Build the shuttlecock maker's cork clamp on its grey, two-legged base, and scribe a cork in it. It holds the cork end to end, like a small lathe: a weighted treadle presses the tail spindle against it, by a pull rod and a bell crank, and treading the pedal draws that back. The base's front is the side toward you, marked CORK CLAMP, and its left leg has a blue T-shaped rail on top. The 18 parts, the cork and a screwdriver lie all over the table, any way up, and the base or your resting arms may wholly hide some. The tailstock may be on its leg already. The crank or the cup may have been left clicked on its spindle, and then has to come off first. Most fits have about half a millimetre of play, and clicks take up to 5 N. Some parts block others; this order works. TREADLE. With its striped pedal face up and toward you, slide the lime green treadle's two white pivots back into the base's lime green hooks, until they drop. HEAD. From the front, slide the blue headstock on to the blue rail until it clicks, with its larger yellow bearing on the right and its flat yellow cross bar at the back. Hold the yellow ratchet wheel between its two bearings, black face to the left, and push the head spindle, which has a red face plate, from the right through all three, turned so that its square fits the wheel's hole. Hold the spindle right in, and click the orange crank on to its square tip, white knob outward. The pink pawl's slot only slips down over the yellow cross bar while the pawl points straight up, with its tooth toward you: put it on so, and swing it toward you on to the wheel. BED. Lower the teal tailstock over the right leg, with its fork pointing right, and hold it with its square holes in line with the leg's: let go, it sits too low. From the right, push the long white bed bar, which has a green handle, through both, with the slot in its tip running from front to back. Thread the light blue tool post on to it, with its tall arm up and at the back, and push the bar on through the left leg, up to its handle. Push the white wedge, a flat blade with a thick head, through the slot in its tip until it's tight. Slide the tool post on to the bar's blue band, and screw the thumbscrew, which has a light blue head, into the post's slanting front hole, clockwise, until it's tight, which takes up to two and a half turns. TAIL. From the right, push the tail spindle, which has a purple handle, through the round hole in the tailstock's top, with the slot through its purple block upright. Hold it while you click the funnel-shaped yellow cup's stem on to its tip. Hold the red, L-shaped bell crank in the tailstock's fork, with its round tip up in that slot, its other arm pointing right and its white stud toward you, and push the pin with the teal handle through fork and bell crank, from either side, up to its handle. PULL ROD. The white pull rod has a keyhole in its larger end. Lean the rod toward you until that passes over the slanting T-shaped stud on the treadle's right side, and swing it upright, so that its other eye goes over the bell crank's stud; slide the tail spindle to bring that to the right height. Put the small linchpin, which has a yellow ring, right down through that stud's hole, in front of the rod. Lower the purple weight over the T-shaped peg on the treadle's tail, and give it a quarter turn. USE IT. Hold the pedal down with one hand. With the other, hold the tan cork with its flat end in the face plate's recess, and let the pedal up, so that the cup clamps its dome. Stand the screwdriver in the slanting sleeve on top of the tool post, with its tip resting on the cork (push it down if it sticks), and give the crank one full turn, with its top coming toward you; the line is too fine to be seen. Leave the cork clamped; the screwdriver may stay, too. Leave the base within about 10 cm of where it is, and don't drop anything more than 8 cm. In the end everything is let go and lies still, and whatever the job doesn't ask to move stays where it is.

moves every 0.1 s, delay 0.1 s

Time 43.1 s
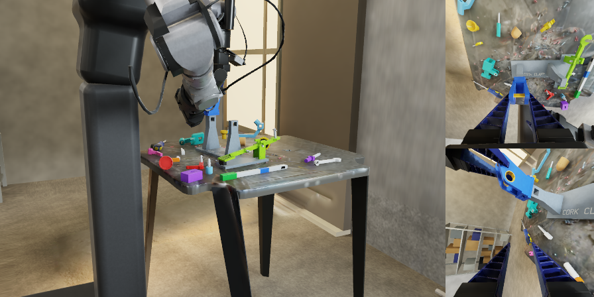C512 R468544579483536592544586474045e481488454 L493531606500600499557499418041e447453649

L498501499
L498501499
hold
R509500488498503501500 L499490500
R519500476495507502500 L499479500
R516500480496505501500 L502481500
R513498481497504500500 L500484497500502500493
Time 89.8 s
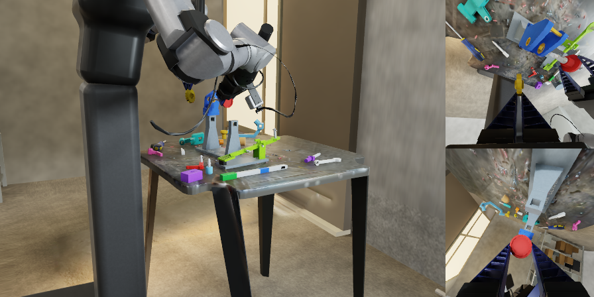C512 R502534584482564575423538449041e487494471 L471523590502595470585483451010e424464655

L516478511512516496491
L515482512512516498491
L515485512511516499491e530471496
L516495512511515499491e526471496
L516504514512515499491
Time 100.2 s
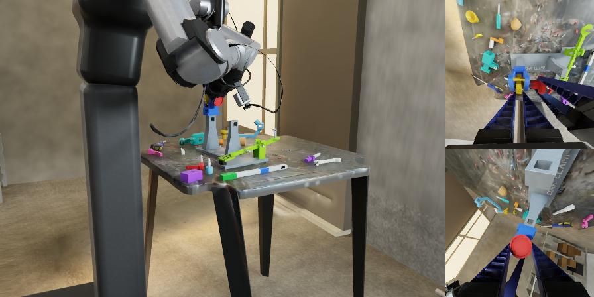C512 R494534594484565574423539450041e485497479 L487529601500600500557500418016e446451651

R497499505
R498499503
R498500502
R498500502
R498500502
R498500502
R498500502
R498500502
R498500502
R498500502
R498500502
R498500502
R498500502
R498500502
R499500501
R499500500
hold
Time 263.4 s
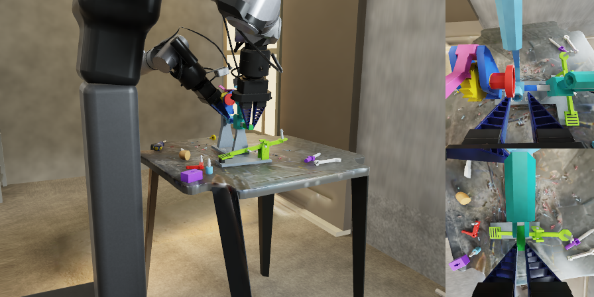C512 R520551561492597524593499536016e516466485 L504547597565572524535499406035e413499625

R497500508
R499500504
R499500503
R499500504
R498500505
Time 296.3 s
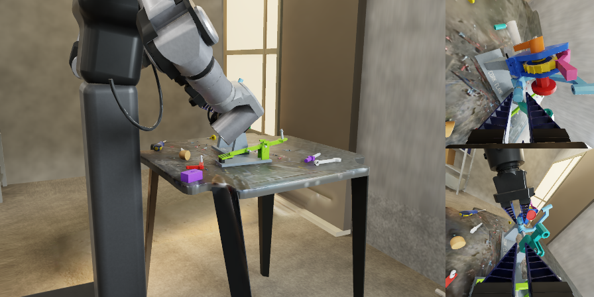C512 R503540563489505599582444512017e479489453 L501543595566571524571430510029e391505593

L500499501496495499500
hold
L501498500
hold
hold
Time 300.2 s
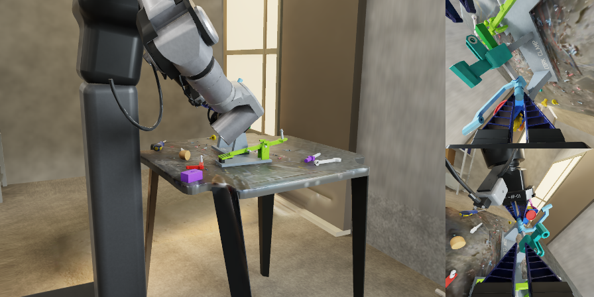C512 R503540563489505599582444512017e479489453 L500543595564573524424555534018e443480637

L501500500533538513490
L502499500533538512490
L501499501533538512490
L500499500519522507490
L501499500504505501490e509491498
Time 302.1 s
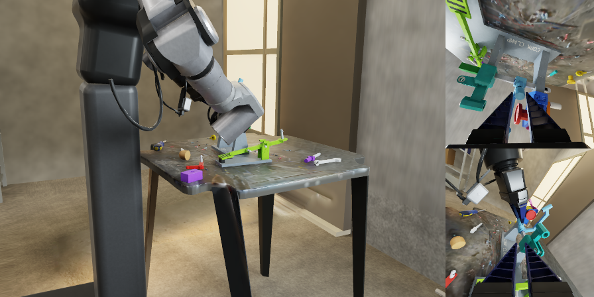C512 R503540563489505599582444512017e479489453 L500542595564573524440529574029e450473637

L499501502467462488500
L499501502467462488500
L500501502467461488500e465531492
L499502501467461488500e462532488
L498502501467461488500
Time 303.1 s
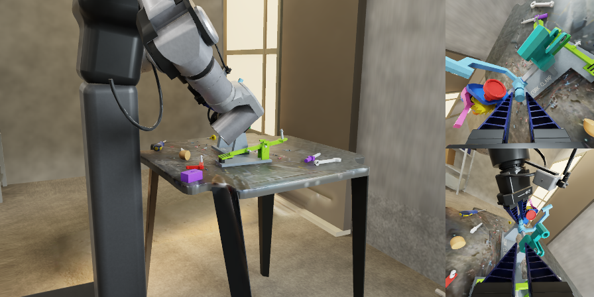C512 R503540563489505599582444512017e479489453 L501542595564573524479547414029e418498626

L498501502467461488500
L498501502467462488500
L499501501467462487500
L498502502467462488500e473507460
L498502501467462488500
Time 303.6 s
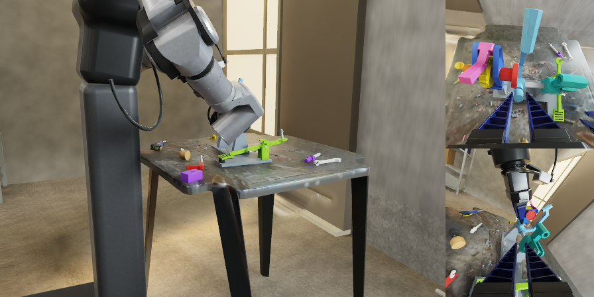C512 R503540563489505599582444512017e479489453 L501542595564573523550484415029e403505610

L498501502467461488500
L497501502481478494500e490500484
L497501502496495499500e498499503
hold
hold
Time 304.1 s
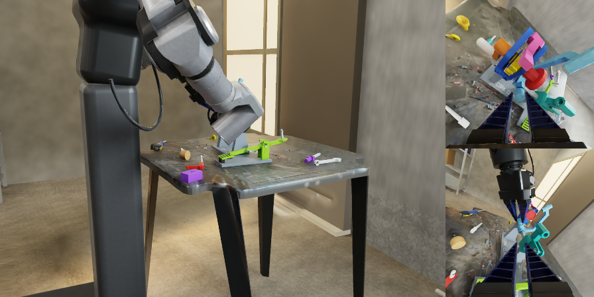C512 R503540563489505599582444512017e479489453 L500542595564573523573452452029e396506598

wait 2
L501500500
L501501500
L500501500500500500492e503500511
L499501500500500500492e503499511
L500500499500500500485
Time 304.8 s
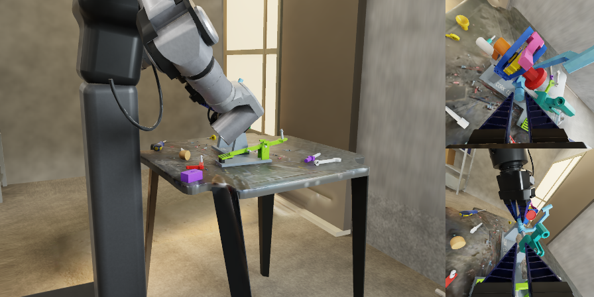C512 R503540563489505599582444512017e479489453 L501543595564573524573451452024e396506600

L500500499500500500487
L500501501500500500488
L500501501500500500493
L500500500500500500493
L500500500514516506493
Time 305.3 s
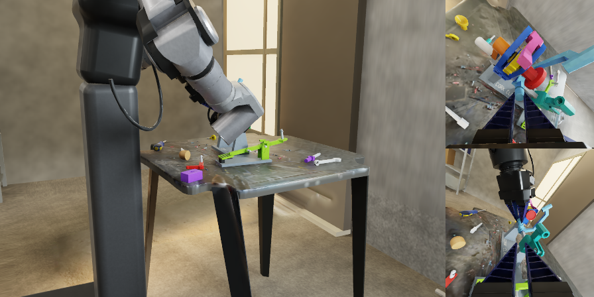C512 R503540563489505599582444512017e479489453 L501543595564573523573451452018e397506602

L500500500529533511490
L501500500533538512490
L501500499533538513490
L501500499533538513490
L501500500533539513490
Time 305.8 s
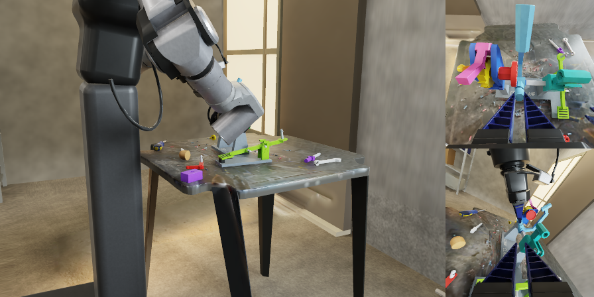C512 R503540563489505599582444512017e479489453 L500543595563574524533502406018e407503617

L501500500533538512490
L501500500533538512490e522489518
L501500500533538513490e521489515
L501500500533538513490
L501500500533538512490
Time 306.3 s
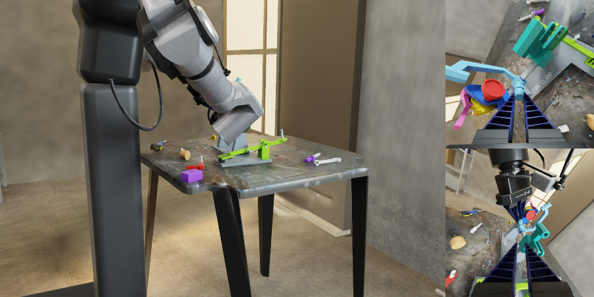C512 R503540563489505599582444512017e479489453 L500543595563574524460557428018e420497628

L501500500533538512490
L501500501534539513490
L500500501534539513490e519485510
L500500501533538513490e516486508
L500500501533537512490
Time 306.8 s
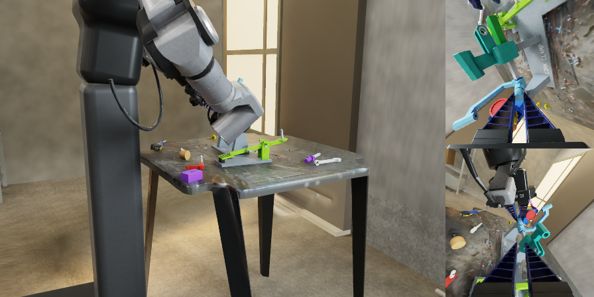C512 R503540563489505599582444512017e479489453 L501543595564573524423562515019e433488635

L500500501519522507490
L501500501505505502490
L501500501501500500514
L501500501500500500511
L500500501500500500507
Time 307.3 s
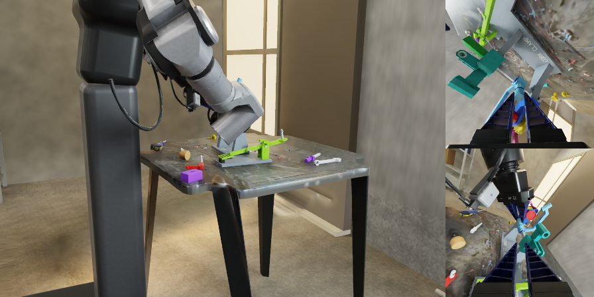C512 R503540563489505599582444512017e479488453 L501543595564573524426548548025e438484637

hold
hold
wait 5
R485502498496500502500 L492493500497503498500
R470503495492500505500 L483486500495505497500
R470502495494499505500 L483490501496504499500
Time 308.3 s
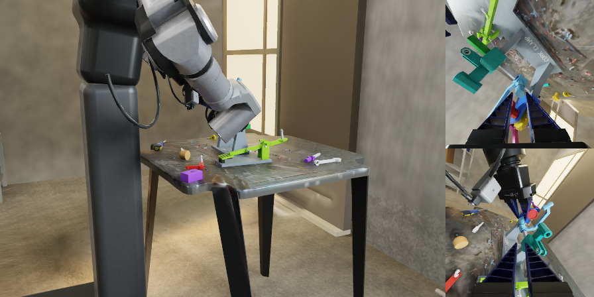C512 R500541562490509599583446514017e478487451 L499541596566572521429551548029e435481640

R471504501493500505505 L484495505494506497500
R469508504490501506505 L483498513493508495500
R462507506489500507500 L477502518494508497500
R477504503494500504500 L486501510496504499500
R479504507494500503500 L485504515498505498500e469480514
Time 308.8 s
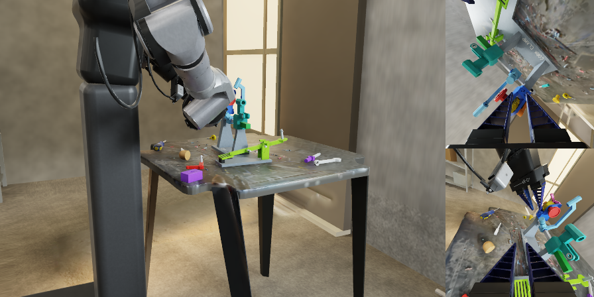C512 R486544563490524597588458520021e476483445 L492538600572569506438560550029e422471653

R475510510490501505500 L482505522497508495500e457468517
R468508513490500506500 L475511531498508496500
R472510514489501506500 L477512530500508497500
R473512516489502506500 L477513532504508498500
R473511518490502506500 L478512533505508498500
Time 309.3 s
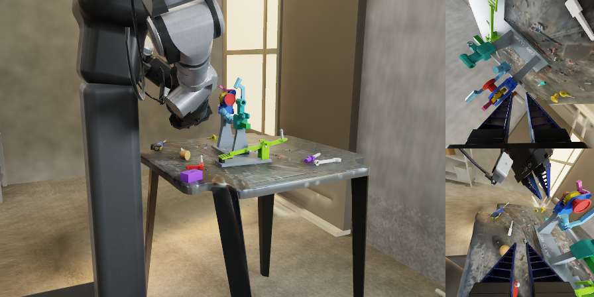C512 R473550568489540591593471524021e482483449 L483540612578562492452567556029e404456660

R475513520489502506500 L478514533508508500500
R478515523488502506500 L480515533511508501500
R481512521490502505500 L483512527509506500500
R487514522490503505500 L485510525510505501500
R491519525488504505500 L486510523512506502500
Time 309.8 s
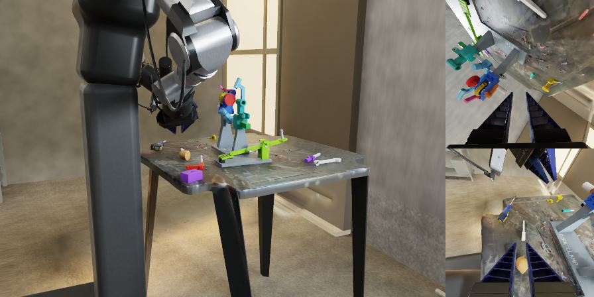C512 R462558579488557582596487523021e490489465 L474545627578562491462559571029e397448660

R494517526489503504500 L488509521511505502500
R502517526490503503500 L489508518510504503500
R511519527491504502500 L489507517510505503500
R514517526493504502500 L491507516510504502500
R512512518495502501500 L494505512507503501500e495500499
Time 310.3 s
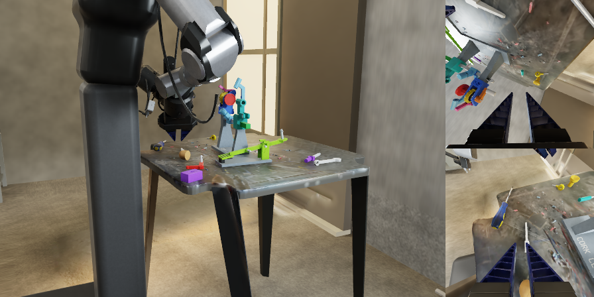C512 R461567592488570571598499518021e493493486 L469549636575566496468543584029e396445661

R508506508 L493506512509503503500
R504502502 L492506516512504504500
L493505512509503503500
L494504511509503502500
L495504510509503503500
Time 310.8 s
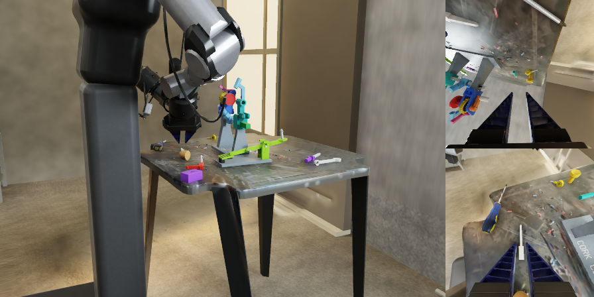C512 R464569596489572569599500517021e495493492 L466552642572569502472526592029e395445660

L496504509508503503500
L497502506506503502500
L497502505504502501500
L497502506506502502500
L497502506508503503500
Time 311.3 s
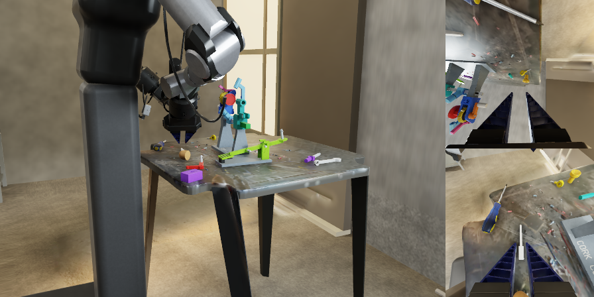C512 R464569596489572569599500517021e495493492 L464553645570571506476515596029e395444660

L498502504508503503500
L498501504507502502500
L499501501503501501500
hold
hold
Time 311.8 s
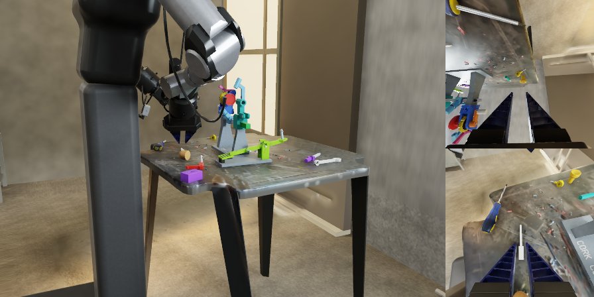C512 R464569596489572569599500517021e494493493 L463553647568572512480502598029e396445660

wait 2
R499505505
R498510510
R498512511
R499511509
R499508507
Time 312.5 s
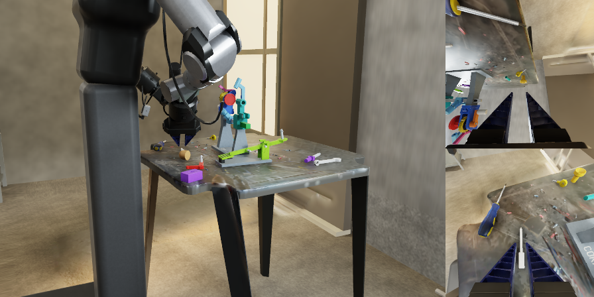C512 R463573599488572569599500517021e493494496 L463554647568573512480502598029e396445660

R499506505
R499505505
R499505504
R499505505
R499505504
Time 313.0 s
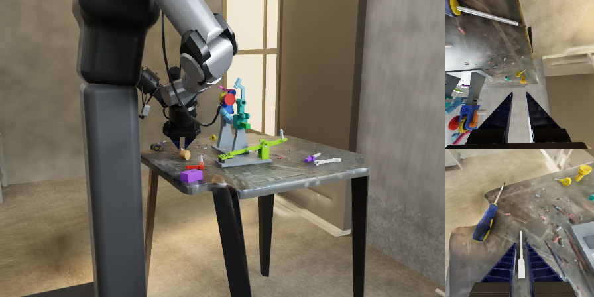C512 R463576602489572569599500517021e491495499 L463554647568573512480502598029e396445660

R499504504
R499503503
hold
hold
R500499500500501500479
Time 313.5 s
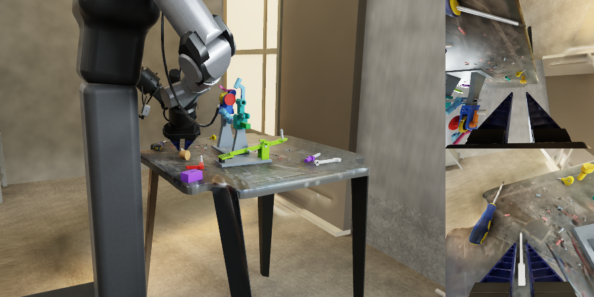C512 R462577603489572569599500517021e490495501 L463554647568573512480502598029e396445660

R500499500500500500479
R499500500500500501491
hold
hold
hold
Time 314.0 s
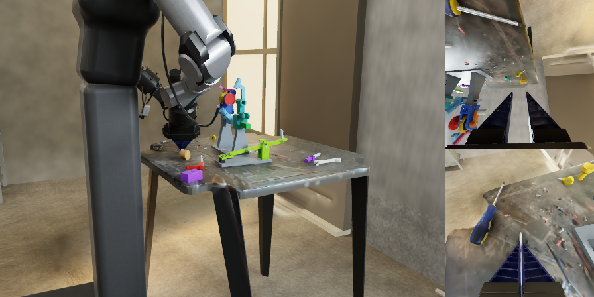C512 R462577603488572569599500517004e490495501 L463554647568573512480502598029e396444660

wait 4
R500489500 L489505499495495504500
R500477500 L478511498489490507500
R500469502501504502497 L473512497487488508500
R500469501501508504497 L472512498488488509500
R501475497501512508497 L474511496487488509500
R503481494502514510497 L475510494487488509500
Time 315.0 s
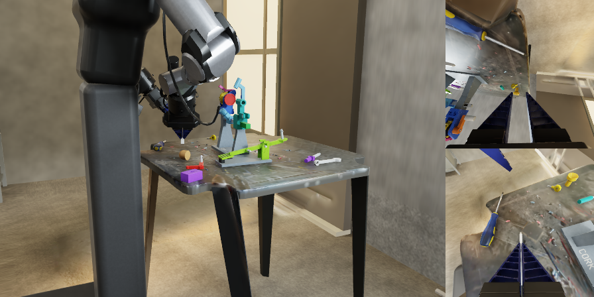C512 R463567602491572569600504508004e491495497 L452559647555583509461517590029e394442660

R506486491502515510497 L475508491488487508500
R506487490502516511497 L476506489488487507500
R508489489502516511497 L475506488487487508500
R508490488502516511497 L474507489487487508500
R509491487502516511497 L477505486488487508500
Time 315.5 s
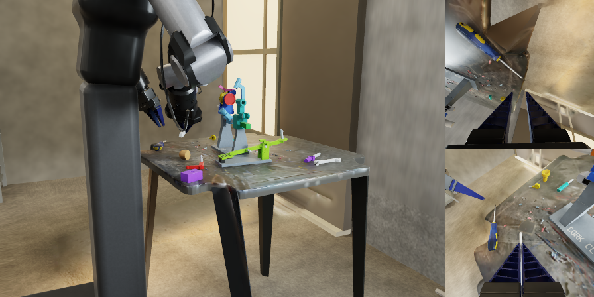C512 R467560597498569573596522481004e486498486 L439564642541591500437528573029e393439660

R509492487503515511497 L478503485488487508500
R510493487503515510497e478505475 L481501482488487507500
R509493487503515511497e476505476 L480501482488487507500
R509494487504516512497 L479501481487487507500
R511494486504516511497 L479501482488487508500
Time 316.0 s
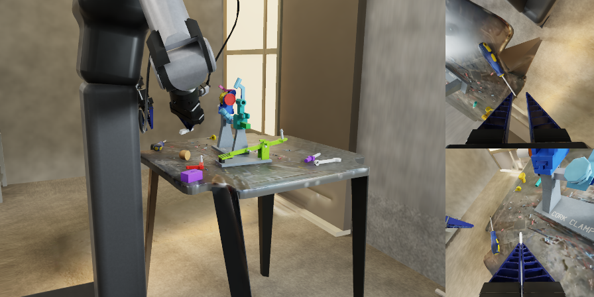C512 R472557590506566575581541458004e476500474 L428565633529595487418532548029e392437660

R510494486504515511497 L482499482489486508500
R510494487505515511497 L485497479488486507500
R511496486505515511497 L486496478488487507500
R511496485505514511497 L486496479489487507500
R511496486506514511497 L487496478488486508495
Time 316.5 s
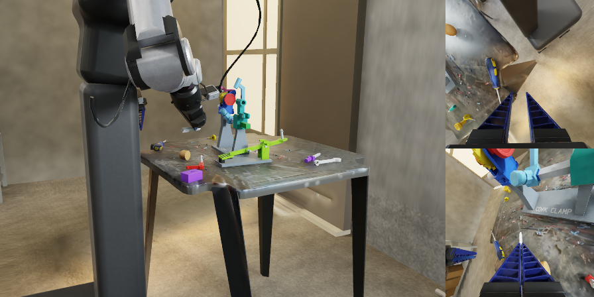C512 R477555582514562577557559443004e466499464 L419564623521594472405527519029e391435660

R510496486506514512497 L487495477488486508495
R510497486506514512497 L491494478489486507500
R511496486506514511497 L492493477488486507500
R510497486506514511497 L493492477488487507500
R510497487507514512497 L493493477489487508500
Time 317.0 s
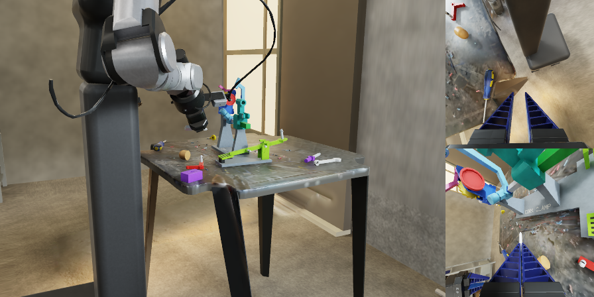C512 R482554575522557579527574439004e457496456 L413561611517589457402514489025e391436659

R510498487507514512497 L494493477489486508500
R510500487507513511497 L496491476488486508500
R509500488507513512497 L497491477488487508500
R509500488507513512497 L499491478488487508500
R507500491508513511497 L500491479488487507500
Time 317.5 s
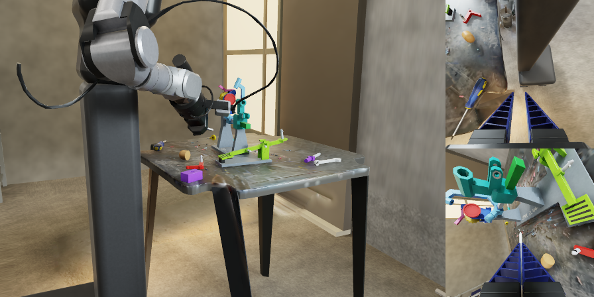C512 R486553569529552581496585447004e449494452 L411557598517580443407493463025e391437660

R505500493508513512497 L500491479488487507500
R503501496505507507497 L501491480488486508500
R502500498 L503490480488487508500
L505490481488487508500
L506490482488487509500
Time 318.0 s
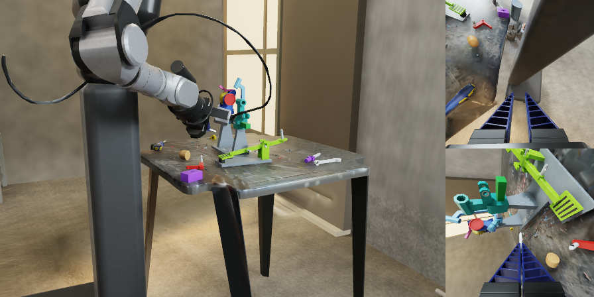C512 R488553566534548581479587456005e444493451 L412552588522569431421471446025e390440659

L506490482488487509500
L507490482488488508500
L508491484488487508500
L509491486488487508500
L510492486488488508500
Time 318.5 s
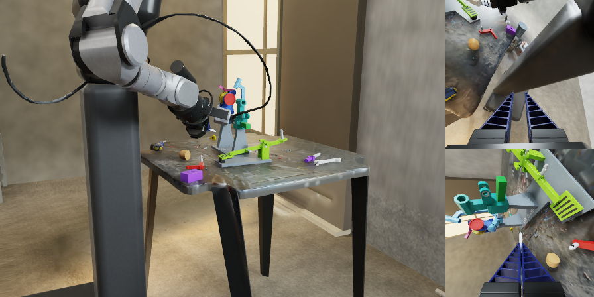C512 R488553566534548581479588456005e444493451 L416547579529558424440449439025e391444659

L512492487488488508500
L512492487487487508500
L511492487487487508500
L513493489487488508500
L516494491487488508500
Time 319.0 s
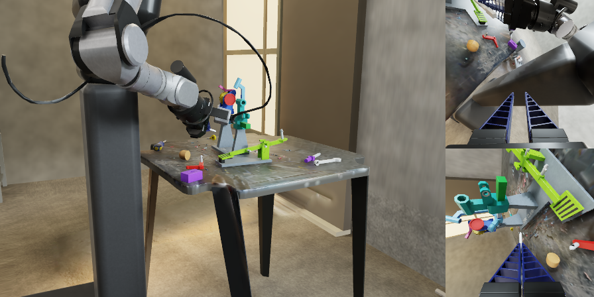C512 R488553566534548581479588456005e444493451 L423542571541543420466425443025e391451658

L517496493487488508500
L516496493487488507500
L517496493487488507500e495516494
L517497493487488508500
L519498495487488507500
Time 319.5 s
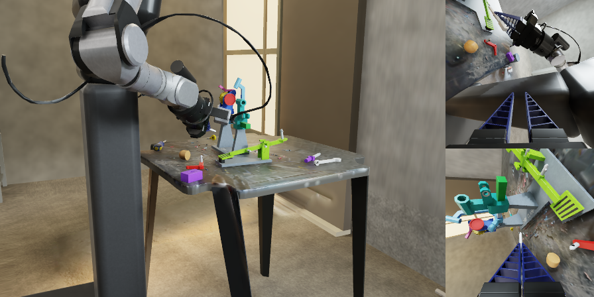C512 R488553566534548581479588456005e444493451 L432539567554530421490410459025e390460656

L520500497486488507500
L520501498486488507500
L520501498487488506500
L520502498486488506500
L521504499486488506500
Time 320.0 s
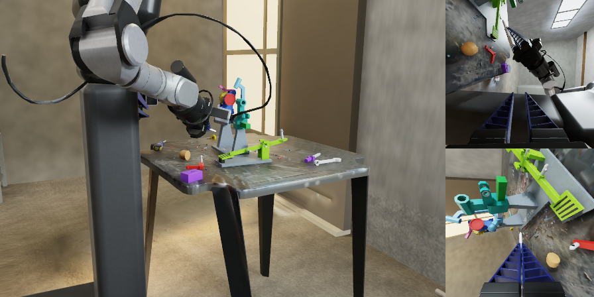C512 R488553566534548581479588456005e444493451 L442539566566520428507402480025e390468652

L523506500486488505500
L523506500485488505500
L523507501486489505500
L523508501486489505500
L523509502487489504500
